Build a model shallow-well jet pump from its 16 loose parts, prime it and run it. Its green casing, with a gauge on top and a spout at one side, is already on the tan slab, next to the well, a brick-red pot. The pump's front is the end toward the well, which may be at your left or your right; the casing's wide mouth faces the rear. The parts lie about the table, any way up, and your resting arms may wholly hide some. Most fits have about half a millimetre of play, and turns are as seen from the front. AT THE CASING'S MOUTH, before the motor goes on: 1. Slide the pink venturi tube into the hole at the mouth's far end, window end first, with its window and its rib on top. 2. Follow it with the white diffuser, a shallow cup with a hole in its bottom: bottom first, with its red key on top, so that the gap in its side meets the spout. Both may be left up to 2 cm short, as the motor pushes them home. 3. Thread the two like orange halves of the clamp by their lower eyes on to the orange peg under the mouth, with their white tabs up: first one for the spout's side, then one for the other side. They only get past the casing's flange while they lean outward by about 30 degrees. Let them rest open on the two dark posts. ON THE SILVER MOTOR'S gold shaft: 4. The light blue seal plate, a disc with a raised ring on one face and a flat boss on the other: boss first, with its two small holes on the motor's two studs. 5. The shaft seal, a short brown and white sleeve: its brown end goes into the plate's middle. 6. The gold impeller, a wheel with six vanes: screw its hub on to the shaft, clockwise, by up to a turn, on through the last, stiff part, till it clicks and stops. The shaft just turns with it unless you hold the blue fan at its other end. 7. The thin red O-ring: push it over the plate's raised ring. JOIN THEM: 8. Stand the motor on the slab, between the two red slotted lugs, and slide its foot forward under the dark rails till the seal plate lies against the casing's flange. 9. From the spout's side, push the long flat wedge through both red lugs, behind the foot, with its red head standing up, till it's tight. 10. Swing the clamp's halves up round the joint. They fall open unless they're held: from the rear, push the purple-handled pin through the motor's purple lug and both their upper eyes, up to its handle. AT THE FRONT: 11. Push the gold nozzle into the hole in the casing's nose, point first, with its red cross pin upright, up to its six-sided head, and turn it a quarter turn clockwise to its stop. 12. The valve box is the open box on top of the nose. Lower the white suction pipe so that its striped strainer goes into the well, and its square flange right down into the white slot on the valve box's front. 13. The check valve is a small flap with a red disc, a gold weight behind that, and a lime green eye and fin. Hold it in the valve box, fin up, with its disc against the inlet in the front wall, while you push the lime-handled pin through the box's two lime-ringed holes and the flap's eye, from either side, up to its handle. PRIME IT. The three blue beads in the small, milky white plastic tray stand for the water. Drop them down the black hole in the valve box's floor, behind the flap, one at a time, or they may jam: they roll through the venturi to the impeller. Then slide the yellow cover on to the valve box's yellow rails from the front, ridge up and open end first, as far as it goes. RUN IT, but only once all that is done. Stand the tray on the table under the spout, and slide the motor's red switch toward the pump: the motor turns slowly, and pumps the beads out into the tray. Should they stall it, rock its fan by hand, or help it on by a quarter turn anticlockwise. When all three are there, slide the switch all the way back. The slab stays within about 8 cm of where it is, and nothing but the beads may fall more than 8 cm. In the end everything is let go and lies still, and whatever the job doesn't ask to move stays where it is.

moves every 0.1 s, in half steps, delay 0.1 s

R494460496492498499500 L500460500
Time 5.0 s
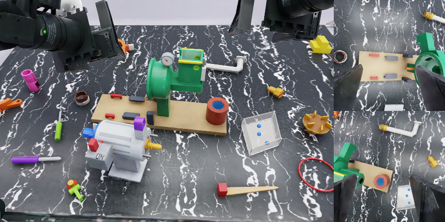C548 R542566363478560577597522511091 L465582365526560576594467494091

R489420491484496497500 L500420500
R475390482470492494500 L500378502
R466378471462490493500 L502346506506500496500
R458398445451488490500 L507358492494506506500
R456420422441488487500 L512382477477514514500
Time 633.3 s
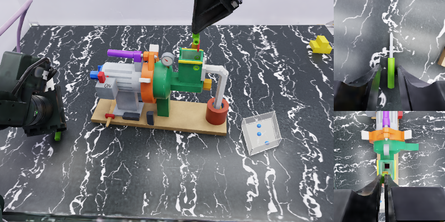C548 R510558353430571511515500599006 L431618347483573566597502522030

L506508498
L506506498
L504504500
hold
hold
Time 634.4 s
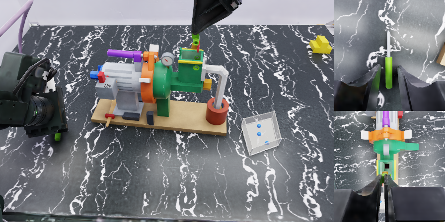C548 R510558353430571511515500599006 L432619346486575565598500521020

L500498502502498502480
L496498502500498502491
L496498500500498502491
L496498502500498500491
L498484500
L498472500
L500460500
L500448502
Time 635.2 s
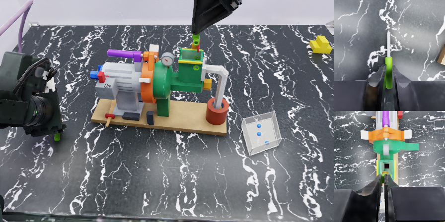C548 R510558353431571511515500599006 L432618346486575565598501521010

L502458504
L500474498
L498490494
L498492494
L500490498
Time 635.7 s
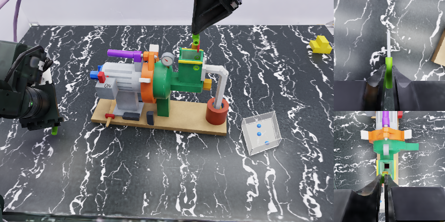C548 R510558353431571511515500599006 L432614347485575565598501521010

L500488500
L500488502
L502488504
L502492504
hold
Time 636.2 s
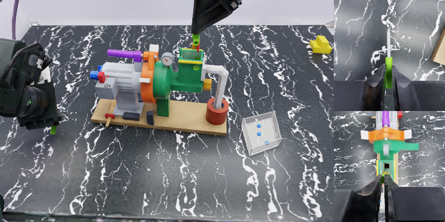C548 R510558353431571511515500599006 L432612347485574565598500521010

hold
hold
L510458499503504492490
L520416498503508482490
L541380495504512474490
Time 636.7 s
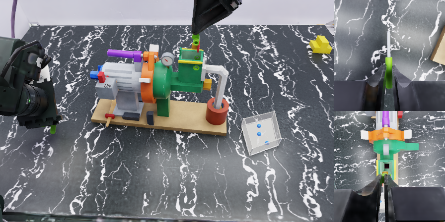C548 R510558353431571511515500599006 L432608347487574566598499521011

L559370489503518468490
L572394474493520465490
L581416460485524465490
L594424457483524463490
L599420460487524463490
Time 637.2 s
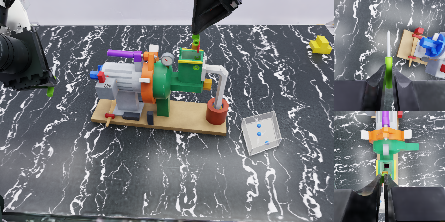C548 R510558353431571511515500599006 L441582348503569572597481514010

L607418462489524461490
L611422465489522459490
L617432467489522459490
L623438470489522457490
L619452471491520461490
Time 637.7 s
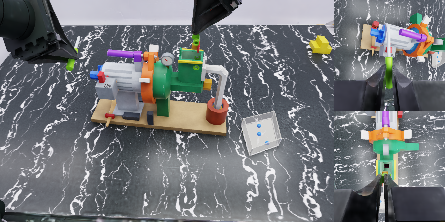C548 R510558353431571511515500599006 L460563344528565571591459501011

L612462477493518463490
L604468482495516465490
L607476488497514464490
L613478493501514462490
L615482493503514462490
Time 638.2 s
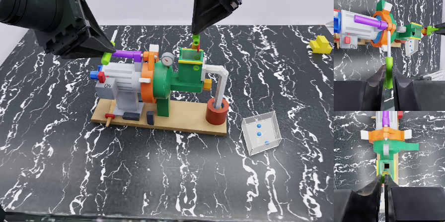C548 R510558353431571511515500599006 L480557338547560565581441495011

L611504495505514466490
L605530494502512470490
L597546496500512474490
L574536502502508480490
L558528505503504482490
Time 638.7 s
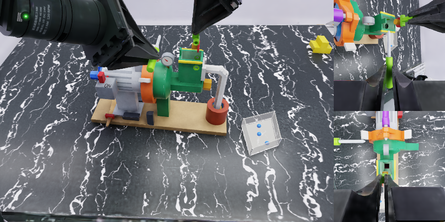C548 R510558353431571511515500599006 L496560335560552560571431489011

L548524506505502484490
L544532501505504486490
L540538501503504490490
L534536501503504492490
L530530500503504492490
